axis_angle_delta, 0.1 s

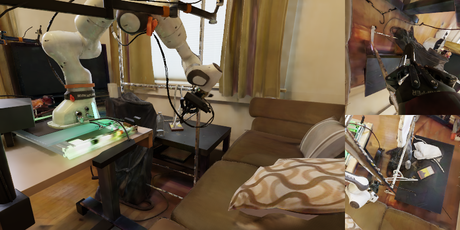R 451 -300 293, 9 61 -79, -35 76 54, 7. Camera -520 -850 596, 81 52 -27, 54 -84 0

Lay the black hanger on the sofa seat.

position: 0.0 0.0 0.2; rotation: 0.94 0.11 -0.31 0.3; gripper: 0.0
